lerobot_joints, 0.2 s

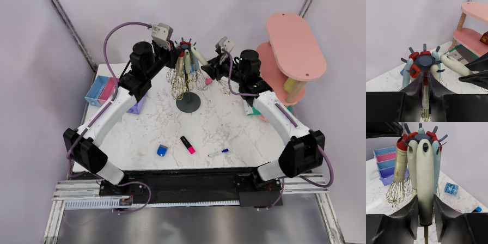R joints 19 82 72 3 -29 -9, 403 -81 354, 66 75 -8, 75 -65 10, 23. L joints -33 89 91 -2 3 -2, 424 27 418, 82 -58 -3, -58 -82 4, 6. Camera -182 3 956, 48 2 -88, -2 -100 -3
{"right_j1.pos": 18.6, "right_j2.pos": 82.1, "right_j3.pos": 72.5, "right_j4.pos": 3.4, "right_j5.pos": -29.0, "right_j6.pos": -9.1, "right_grip.pos": 27, "left_j1.pos": -32.6, "left_j2.pos": 89.5, "left_j3.pos": 90.5, "left_j4.pos": -2.0, "left_j5.pos": 2.7, "left_j6.pos": -1.6, "left_grip.pos": 7}

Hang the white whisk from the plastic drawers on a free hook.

{"right_j1.pos": 19.2, "right_j2.pos": 82.4, "right_j3.pos": 66.3, "right_j4.pos": 16.2, "right_j5.pos": -28.1, "right_j6.pos": -6.2, "right_grip.pos": 0, "left_j1.pos": -32.6, "left_j2.pos": 89.5, "left_j3.pos": 90.5, "left_j4.pos": -2.0, "left_j5.pos": 2.7, "left_j6.pos": -1.6, "left_grip.pos": 3}
